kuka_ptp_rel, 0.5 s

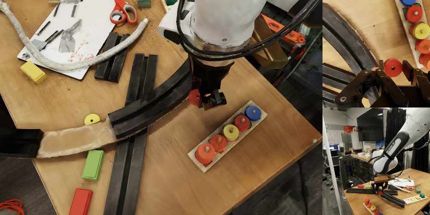R joints 20 12 -13 -132 3 142 35, 518 63 102, -3 -1 -100, 50 87 -3, 36. Camera 778 199 596, -33 -31 -89, -70 71 1

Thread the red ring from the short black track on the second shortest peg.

PTP_REL {A1 3.86, A2 1.30, A3 4.60, A4 -3.20, A5 -0.47, A6 4.58, A7 -1.37}
GRIP(0.2)
